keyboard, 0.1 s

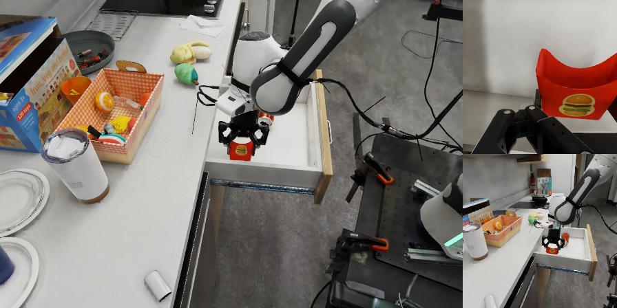R 28 713 594, -7 98 -17, 100 7 -2, 70. Camera 809, 0 77 64, 100 0 0

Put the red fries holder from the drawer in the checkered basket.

> a10 r28 s1 k1 e4 x40
